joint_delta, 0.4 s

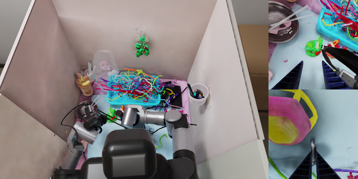R joints -70 -23 82 -76 -62 87 -86, 322 -116 17, -4 -25 -97, 94 -34 5, 10. L joints -12 23 -16 -131 16 91 36, 380 139 148, 56 -16 -81, 24 -91 35, 45. Camera -20 -38 1319, 44 -2 -90, -7 -100 -1

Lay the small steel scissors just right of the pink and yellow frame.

R501501504501500500499490 L500500500500500500500499
